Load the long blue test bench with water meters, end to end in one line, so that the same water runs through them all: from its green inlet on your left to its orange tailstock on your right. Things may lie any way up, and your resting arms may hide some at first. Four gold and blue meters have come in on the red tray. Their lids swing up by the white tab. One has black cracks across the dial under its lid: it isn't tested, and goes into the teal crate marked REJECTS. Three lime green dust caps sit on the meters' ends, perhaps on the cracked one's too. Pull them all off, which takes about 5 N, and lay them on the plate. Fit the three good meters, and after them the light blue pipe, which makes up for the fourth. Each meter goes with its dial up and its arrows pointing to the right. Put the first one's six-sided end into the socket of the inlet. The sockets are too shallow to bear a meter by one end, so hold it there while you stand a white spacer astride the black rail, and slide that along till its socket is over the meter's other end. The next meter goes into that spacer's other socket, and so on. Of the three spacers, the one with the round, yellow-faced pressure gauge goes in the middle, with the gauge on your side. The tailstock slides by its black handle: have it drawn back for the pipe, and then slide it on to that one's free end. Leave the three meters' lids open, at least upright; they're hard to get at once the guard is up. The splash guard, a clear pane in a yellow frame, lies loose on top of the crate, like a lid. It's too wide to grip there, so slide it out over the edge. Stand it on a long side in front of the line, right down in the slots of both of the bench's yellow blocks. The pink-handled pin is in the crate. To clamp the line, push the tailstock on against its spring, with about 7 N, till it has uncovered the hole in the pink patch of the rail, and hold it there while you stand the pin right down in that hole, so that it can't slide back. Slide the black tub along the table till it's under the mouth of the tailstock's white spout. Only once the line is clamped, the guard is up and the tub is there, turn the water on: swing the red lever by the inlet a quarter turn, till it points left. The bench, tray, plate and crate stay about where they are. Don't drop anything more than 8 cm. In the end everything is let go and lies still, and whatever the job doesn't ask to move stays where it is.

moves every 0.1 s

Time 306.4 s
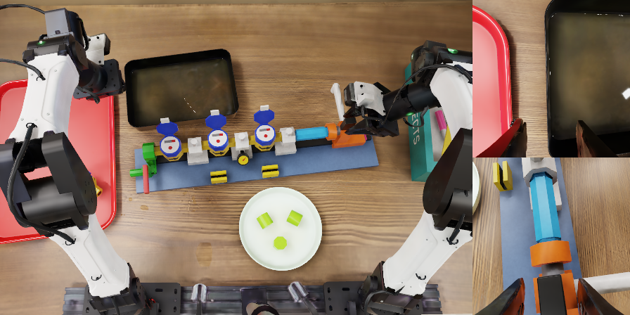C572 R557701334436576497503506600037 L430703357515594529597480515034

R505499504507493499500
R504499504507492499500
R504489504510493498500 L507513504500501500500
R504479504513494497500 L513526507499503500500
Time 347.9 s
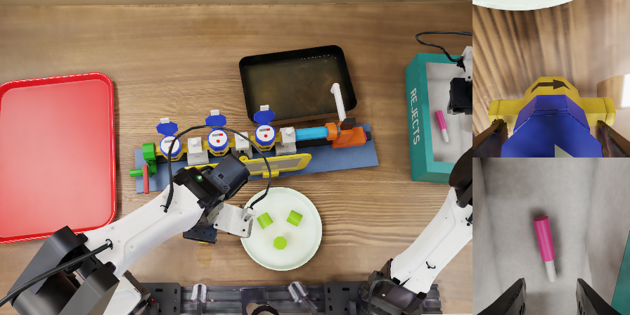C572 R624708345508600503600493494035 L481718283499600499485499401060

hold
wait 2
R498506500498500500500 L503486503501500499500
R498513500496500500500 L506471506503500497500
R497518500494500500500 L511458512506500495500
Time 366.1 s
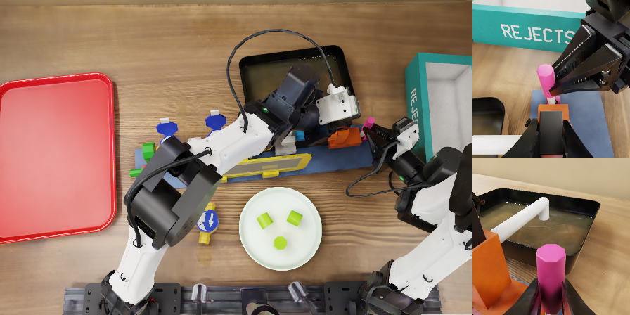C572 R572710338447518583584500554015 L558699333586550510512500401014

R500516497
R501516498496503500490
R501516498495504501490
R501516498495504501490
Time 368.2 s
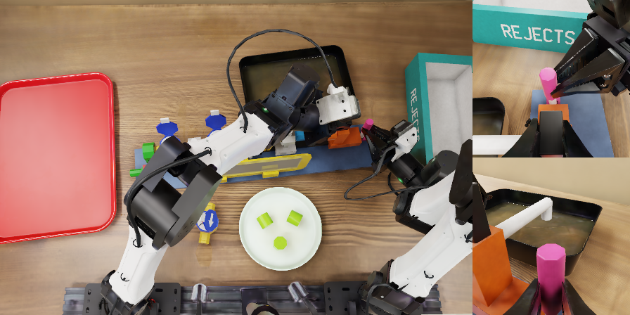C572 R572711337446516583584497555015 L558699333586550510512500401014

R501514496493505501490
R501514496494504501490
R501509496496503501490
R500509495496502501490
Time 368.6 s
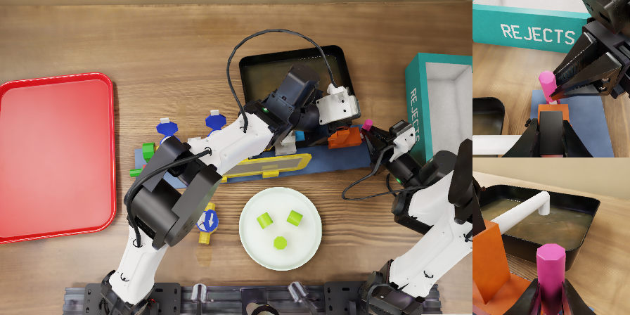C572 R572712337448518584585498553015 L558699333586550510512500401014

R500508495496502502490
R501507497497501501490
R501507497497501501490
R501506498497501501490
R501506498
R501505498
R501506498
R501505498
R501505498
R501505498
R501505498
R501505498
R501505498
R501509497497501501490
R501512496496501502490
R501512496496501502490
R501511496496501502490
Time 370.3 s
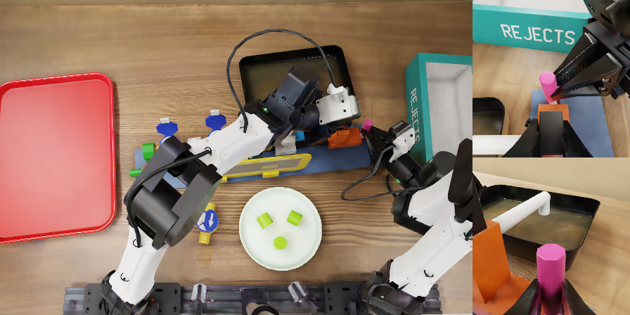C572 R572712337448517584585497553015 L558699333586550510512500401014

R501511497495501502490
R501511497495502502490
R501511497495502502536
R501511497495502502536
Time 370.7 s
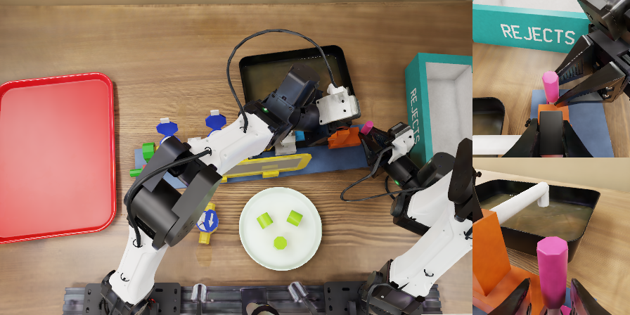C572 R572716336450521584586502551038 L558699333586550510512500401014

R500506498498500501522
R500493503503499499500
R500493502503498499500
R500494502503498500500
R502484505505499498500
R503474507507499497500
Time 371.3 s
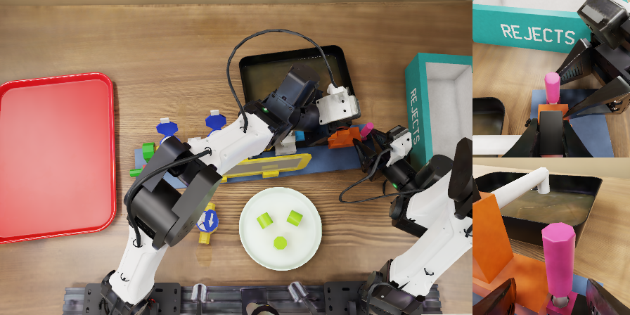C572 R571718335450523584586505550049 L558699333586550510512500401014

R505463508507500496500
R506455508507501494500
R508453507505502492500
R509454506504502490500
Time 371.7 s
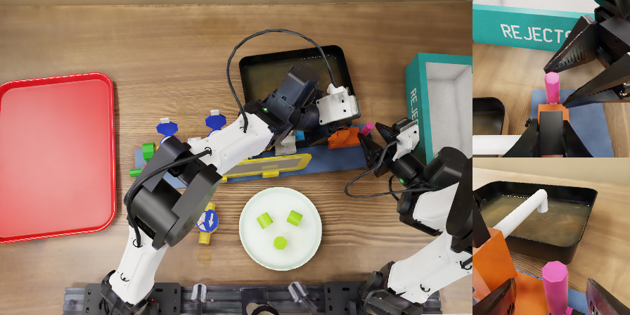C572 R572709335451527583587505549049 L558699333586550510512500401014

R509452507504502487500
R510448509505502484500
R509456510508501486500
R507467511511500489500
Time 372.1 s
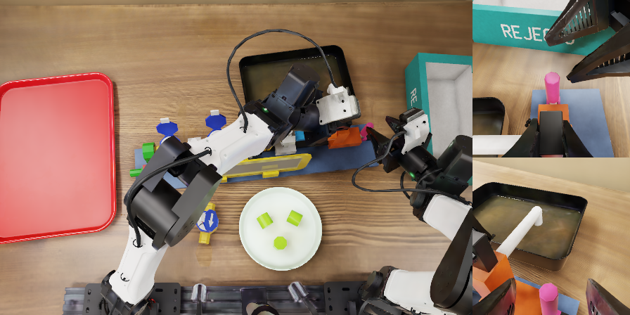C572 R574700335457534583588498547049 L558699333586550510512500401014

R503481508508499494500
R501485506505499496500
R501485506505499497500
R501484506505499497500
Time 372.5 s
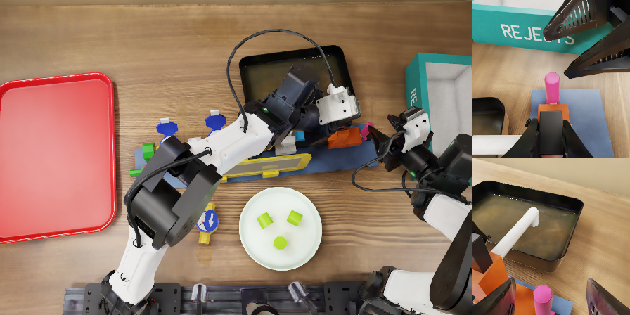C572 R575699336458534584588495547049 L558699333586550510512500401014

R500484506505499498500
R500488504504499499500
R499495502
R499498500
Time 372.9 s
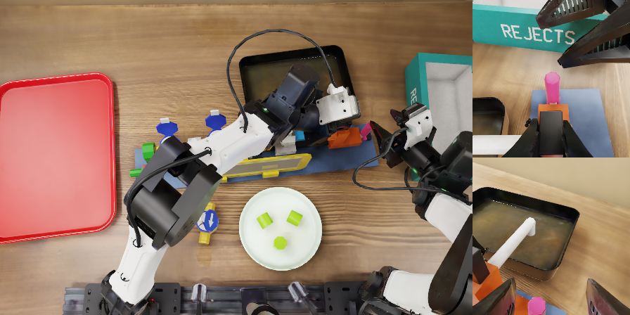C572 R575696337458532585588492547049 L558699333586550510512500401014

hold
hold
hold
hold
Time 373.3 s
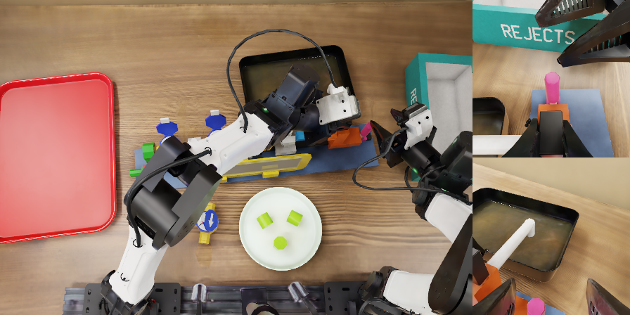C572 R575696337458531585588491547049 L558699333586550510512500401014

hold
hold
hold
hold
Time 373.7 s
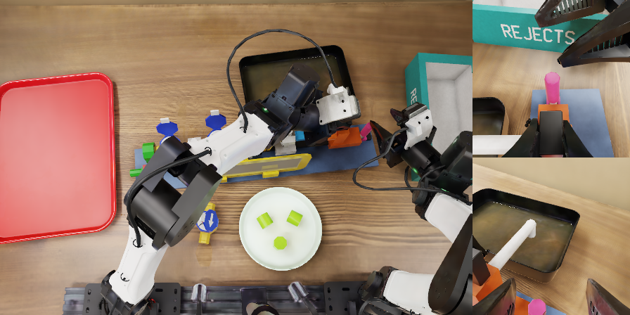C572 R575695337457531585588491547049 L558699333586550510512500401014

L500499500500500500525
L500499500500500500525
L502496502501500499517
L508486506504500496500
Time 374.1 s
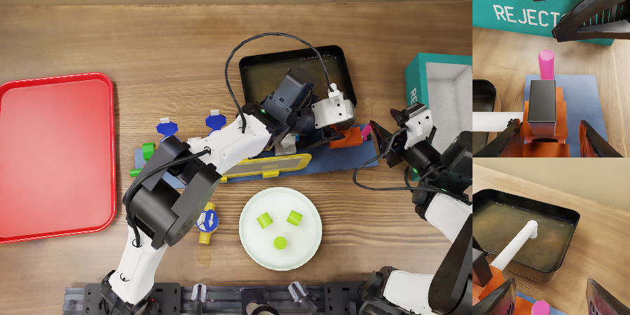C572 R575695337457531585588491547049 L555703332584554508512496401038

L508486505504501496500
L507487504503500497500
L506477504504500496500
L506466503506500495500
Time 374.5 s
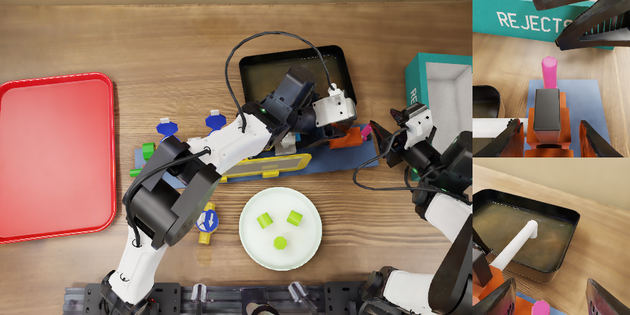C572 R575695337457531585588491547049 L556701333585552509512498401038

L498458501506498495500
L491451500505495496500
R494491490497497497515 L478458497501490499500
R488482480495494493515 L465475495496485503500
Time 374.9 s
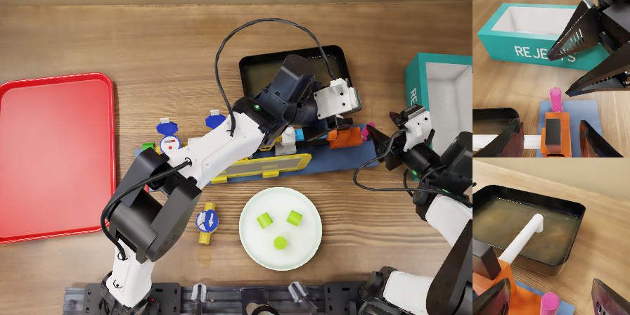C572 R573696334456536582587497548060 L554685332587547516516504401038

R485468478498491489507 L458493495492482506500
R481466482502489485500 L454502496490481507500
R476474481501488485500 L452503495491481507500
R474482479499489485500 L451501494492481506500
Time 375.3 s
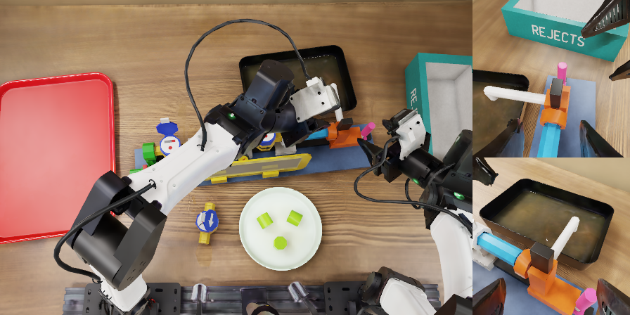C572 R564688324450545574581494559063 L540682330581553526531499405038

R485488488501493487500 L465502497494485504500
R485491490501494487500 L465503497494485504500
R480497486497493488500 L460508494493484505500
R473497481495492487500 L452508492492482506500
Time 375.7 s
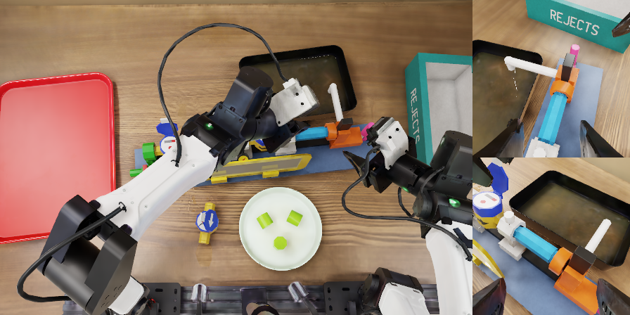C572 R555685318447553566573490567063 L529680328575557534544496410038

R484495490499495489500 L464505496494486504500
R485497491498496489500 L465505496494486504468
R480501487495496489500 L460510493493485505468
R472502483494495489500 L452511490492483505488
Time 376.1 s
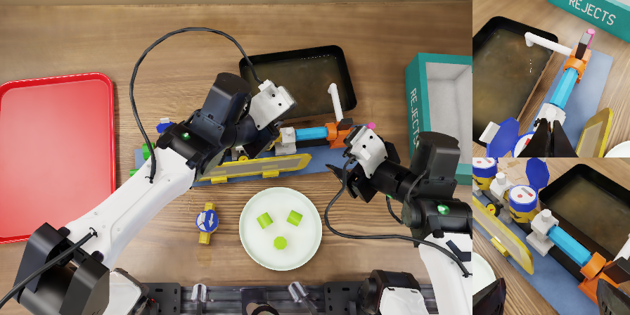C572 R545685312445561558564487575063 L517679326568561541555494417003

R484499491496499492500 L464507495495486504500
R485504493494500491500 L465507495495486504500
R480509490492499490500 L461511492493486505500
R473513486490496488500 L452512490492483505500
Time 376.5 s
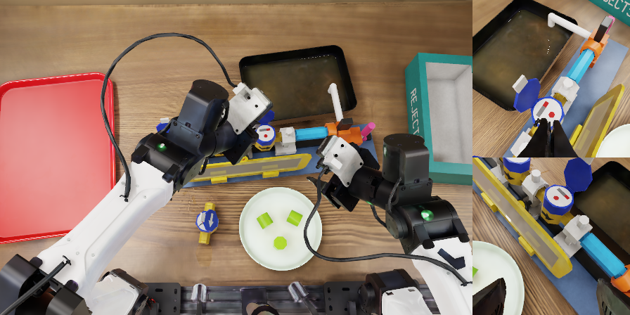C572 R535686306445568549556486582063 L506678324561565546566492425003

R485511493492500490500 L464509494494486504500
R485509494494500490500 L465509494494486504500
R479509491494499489500 L460513492493485505500
R472510488493496488500 L453513490492483505500
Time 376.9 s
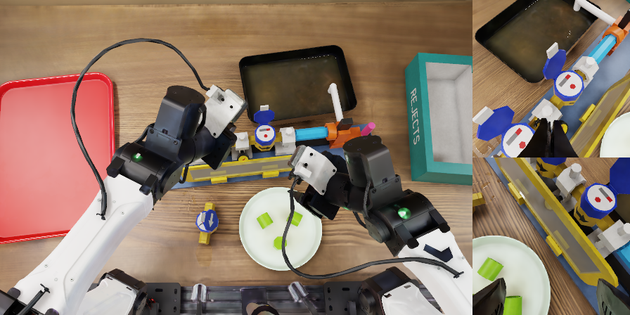C572 R527689301448575541550488586063 L496677322553568550574491433003

R483508494495500490500 L465510493494487504500
R484508495496500490500 L465511493494487504500
R479510493495499490500 L461514491493486505500
R471512490494496489500 L453514489492484505500
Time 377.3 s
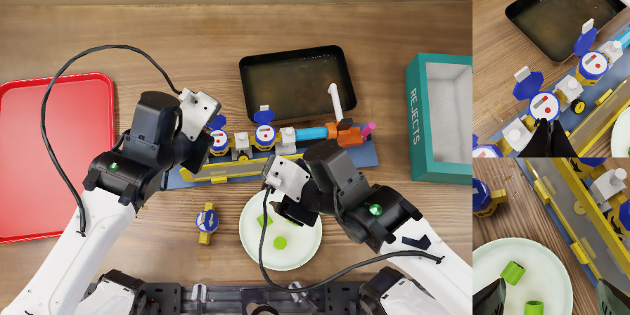C572 R516692296453583530541490591063 L483677320543572554583491446003

R481510495496499491500 L466512492494488504500
R481510495496499490500 L466512492494488504500
R477511493496498489500 L462515490493487505500
R469514490495495489500 L454515488493485506500
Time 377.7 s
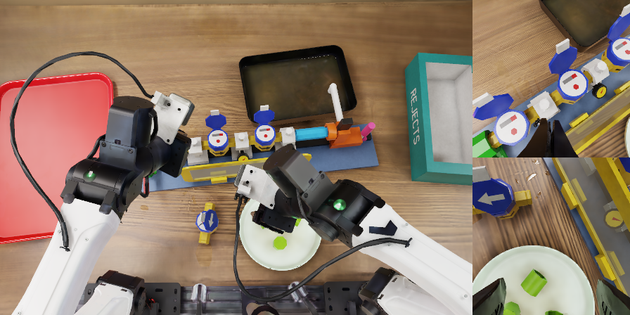C572 R507695291458588522533493594063 L471677318534576556590492457003

R480511495497498491500 L467513491494489505500
R480512496497498491500 L467514490494489505500
R475514494496496490500 L462516489492488506500
R468518491495494489500 L454515487492486506500
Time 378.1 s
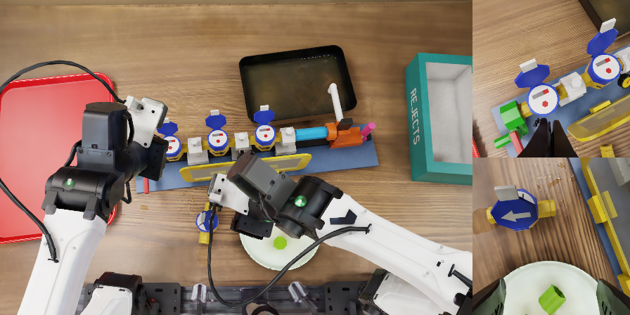C572 R497699288464592514526496596063 L459678315524579556595493470003

R479515494496496491500 L467513490494490505500
R479511495497495492500 L468513490494490505500
R475508495497494493500 L465515488493489505500
R469510493497492493500 L461516488493488505500
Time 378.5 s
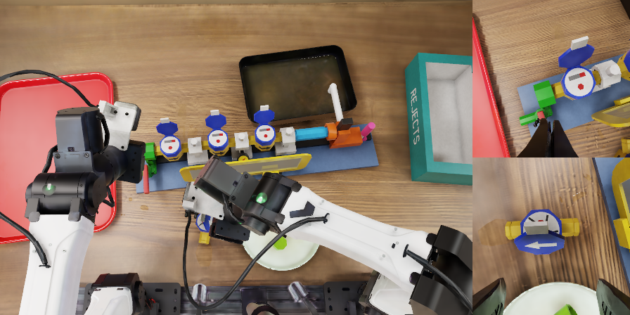C572 R488702285470595507519499598063 L448679313514582556598495483003

R477511494498494493500 L469515489494491505500
R488508497499496495500 L475518490494492504500
R496505500499498497500 L479520491494493503500
R500504501 L481521492494493503500
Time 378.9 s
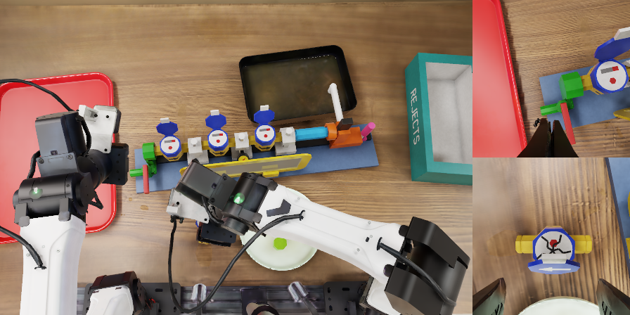C572 R484703283472596504515500599063 L441681312507583555600497491003

R500505501500499497500 L484518493495494502500
R501505501500499497500 L486517494495495502500
R501505501500499497500 L487516495495496502500
R501505501 L488517495495496502500
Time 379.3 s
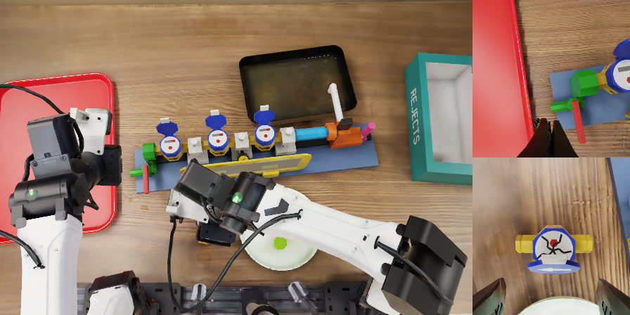C572 R484703283473596504515500599063 L436682312504584555600498497003

R500503501 L488518495495496502500
R500502501 L489519494494496502500
L491517495494497501500
L494516495495498501500
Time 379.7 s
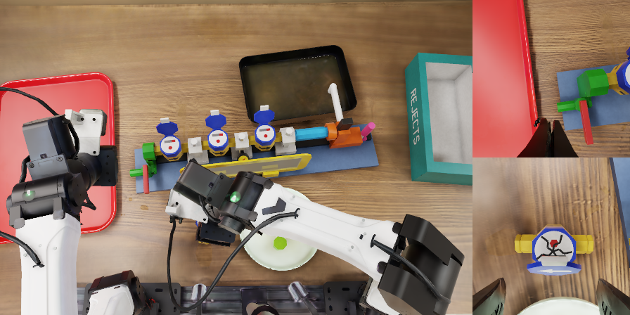C572 R484704283474597503514500599063 L434683311501584554600499500003

L496515495495498501500
L497515495495499501500
L497514495495498501500
L497514495495498501500
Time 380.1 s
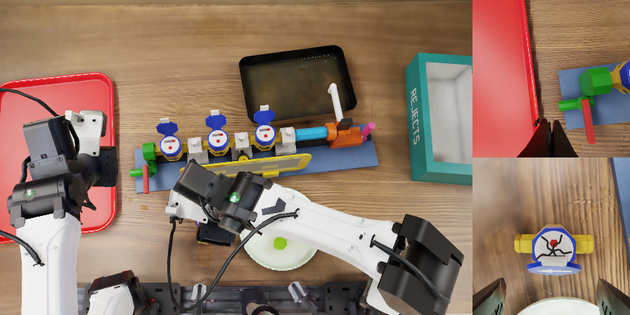C572 R484704283474597504514500599063 L433685311501585553600499500003

L497511496496499500500
L498507498
L499503499
hold
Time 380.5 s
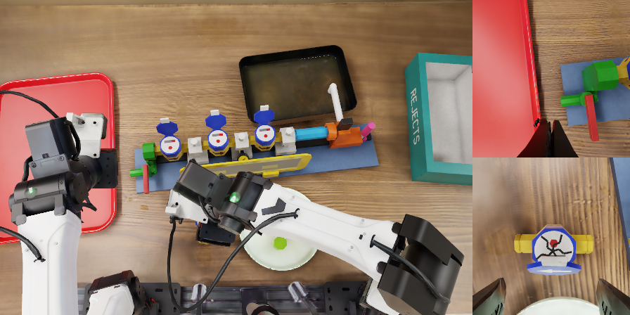C572 R484704283474597504514500599063 L433687310500586551600499501003

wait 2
R501514499499501499500
R502525499
R504533497498501497500
R511532494497501495500
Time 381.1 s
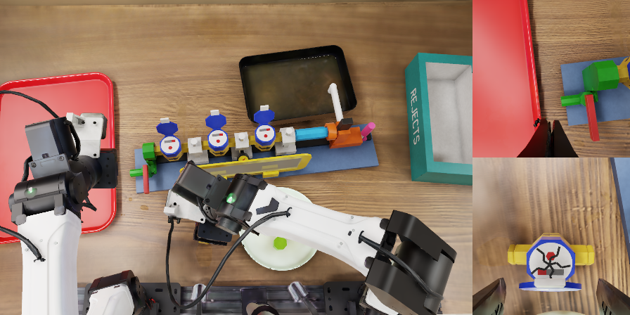C572 R482709284474596504514500599063 L433687310500586551600499501003

R509528495498501496500
R506523496499501497500
R505522496498501497500
R507521496498501497500
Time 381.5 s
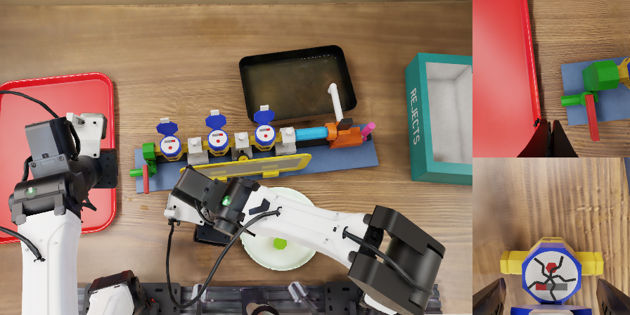C572 R481714284474597504514500599063 L433687310500586551600499501003

R505517497
R503513498499501499500
R500510499
R499509499
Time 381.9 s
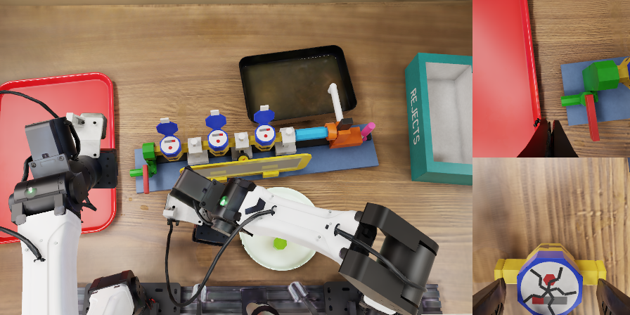C572 R481717284475597504514500599063 L433687310500586551600499501003

R499508499499501500500
R499505500
hold
R501502499
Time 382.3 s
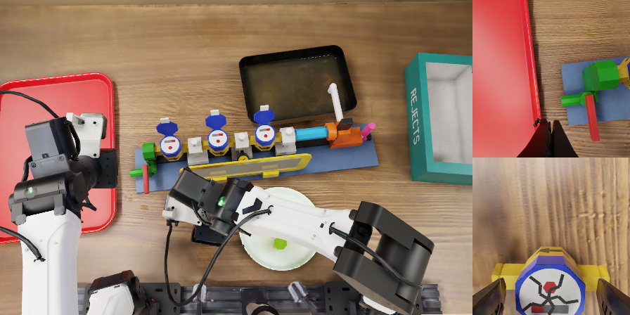C572 R480718285474597504513500599063 L433687310500586551600499501003

R501502499
R501502499
R502502499
R502503499
R503502499
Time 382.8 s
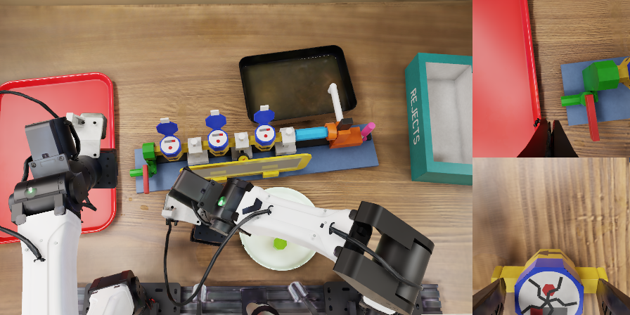C572 R480718285474596504514499599063 L433687310500586551600499501003

R503503498
R503502498
R502502499
hold
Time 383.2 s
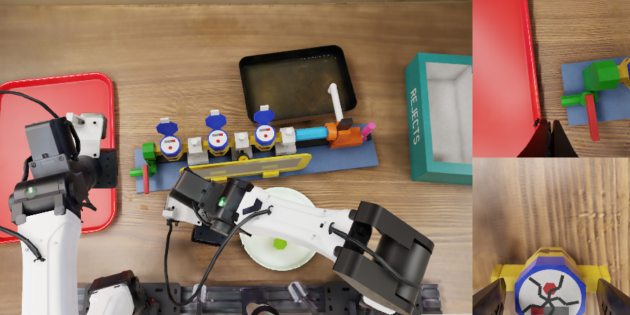C572 R480718284474597504514500599063 L433687310500586551600499501003

hold
R501500499500500499470
R501500499500500499470
R501500500500500500485
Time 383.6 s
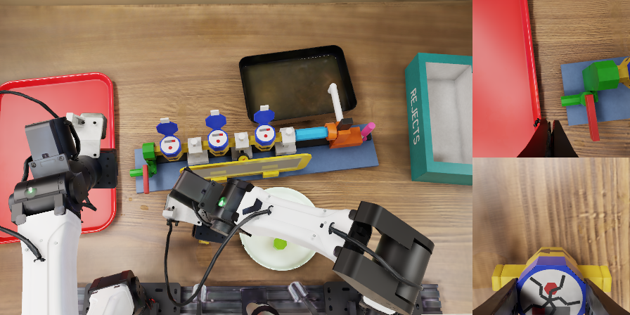C572 R480718284474597504514500599044 L433687310500586551600499501003

R501500500500500500490
R501500500500500500490
R501500500500500500490
R503486502501501501490
R505471505502501503490
R505457508504501505490
R499454510505501508490
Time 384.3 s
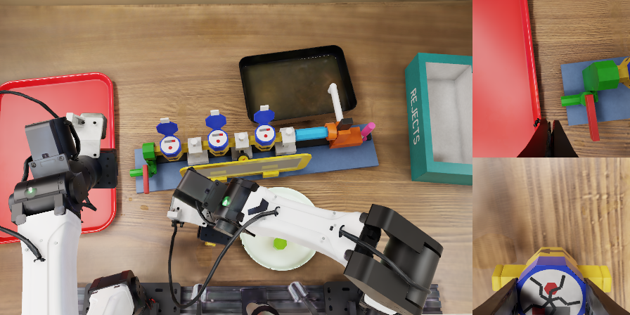C572 R484715283477597503515501599044 L433687310500586551600499501003

R506455509504501507490
R517459506502500505490
R525460504501500504490
R519466503502499505490
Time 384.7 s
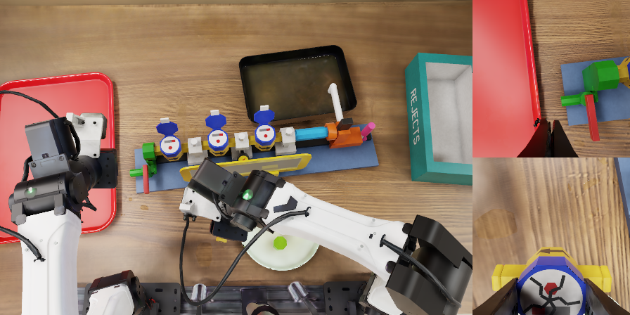C572 R490706284477597503518501598044 L433687310500586551600499501003

R524473501502498504490
R530478502502498503490
R537477503502498502490
R527478504503498504490
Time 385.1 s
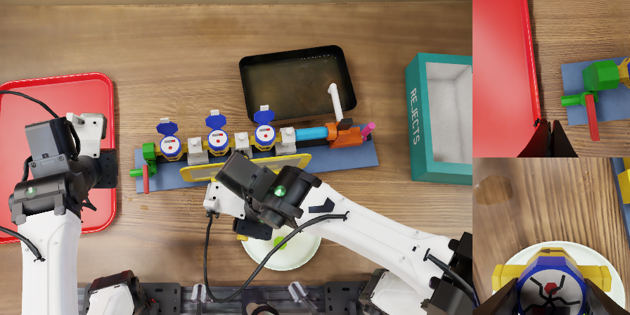C572 R501701284478597503520502598044 L433687310500586551600499501003

R527480505504498504490
R532482505503498503490
R538482506503498502490
R526484506504497503490
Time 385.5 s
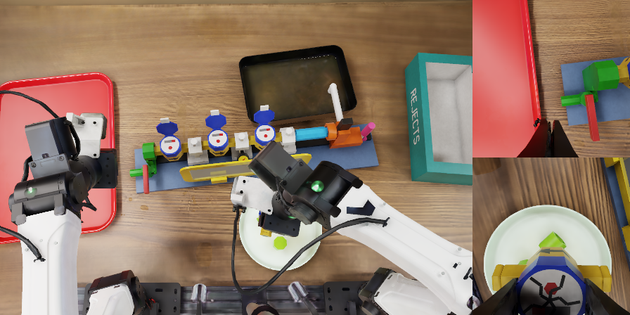C572 R514696286477597505522500597044 L433687310500586551600499501003

R525485506504496503490
R531486507503496503490
R538485509503497502490
R523487506504496503490
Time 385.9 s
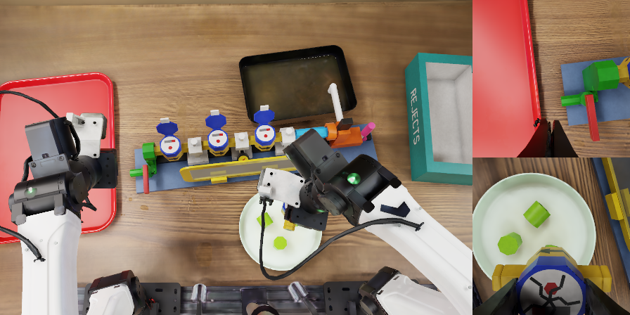C572 R525694288478597506524500597044 L433687310500586551600499501003

R522489506504495503490 L511506497501500500500
R529490508503496502490 L522512494502500500500
R537488510504496502490 L530515490503500500500
R535485515506495502490 L528515490503498499500
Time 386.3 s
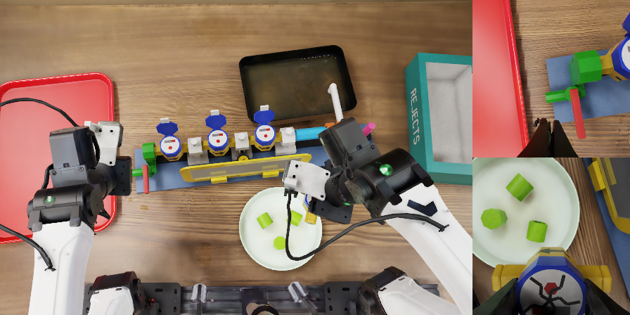C572 R536692291478597507527499596044 L439691308502586551600499498003

R533483518506494502490 L524517491503497499500
R531481522507494502490 L522519491502496499500
R520480521508493503490 L515514493501495499500
R522482521508493503490 L513516493500495500500
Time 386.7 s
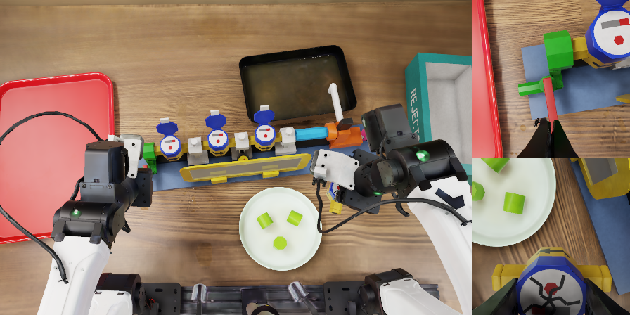C572 R549690296478597510528497596044 L447698305503585552600499497003

R527484520506494502490 L515519494500495501500
R534485522506495501490 L518525491498496501500
R523486519507494501490 L511518493499495501500
R524486519507494501490 L503509497500495501500
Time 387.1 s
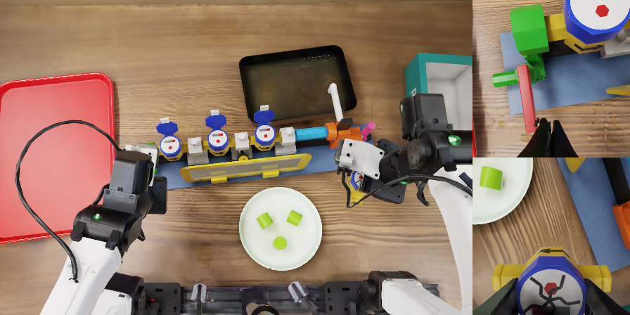C572 R559689300479597511528496596044 L453704302502586550600499498003

R529486520507495501490 L499502500501495500500
R536486523507496500490 L500500501501497500500
R525487518506495500490
R525488519506495500490
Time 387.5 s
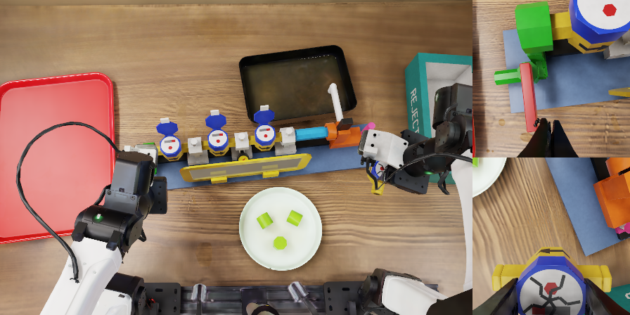C572 R570688305479597512529494595044 L452704302500586551600499500003

R530488521506496500490
R538489525506497499490
R527489520506496499490
R527489520506495499490
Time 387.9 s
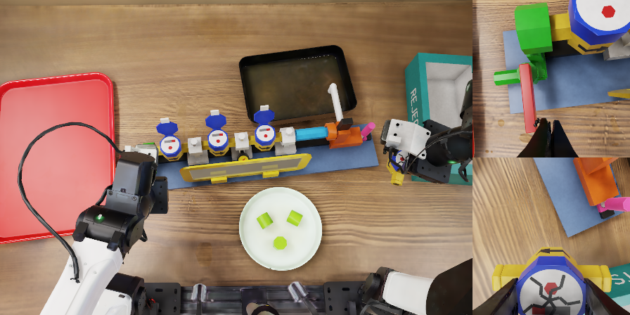C572 R580689309480597513530493595044 L453704302500586551600499501003

R531489522506496499490
R538490525506497499490
R527491519506497499490
R527491520506497499490
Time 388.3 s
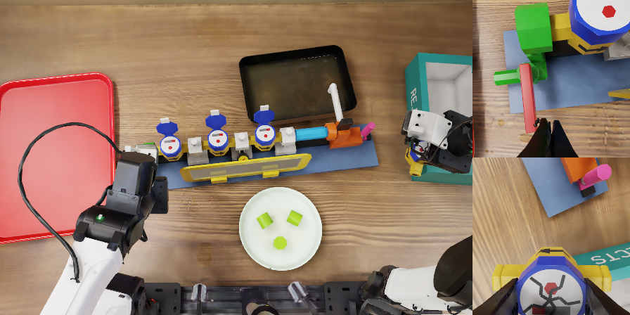C572 R591689315480597515530492595044 L453705302500586551600500501003

R531491524506497499490
R539492528506498499490
R528493520505498499490
R527493520505498499490
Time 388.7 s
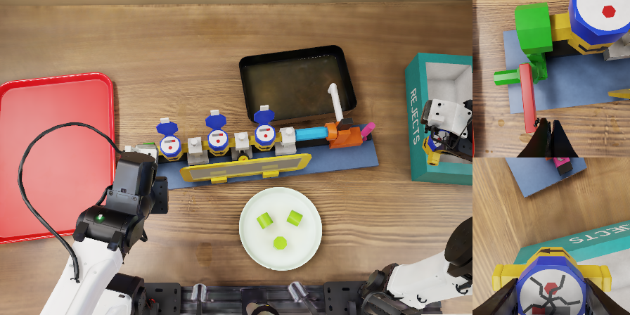C572 R601690321481597516531490595044 L453705302500586551600500501003

R530492524505498498490
R535493527505499498490
R528495520504499499490
R522497518504498499490
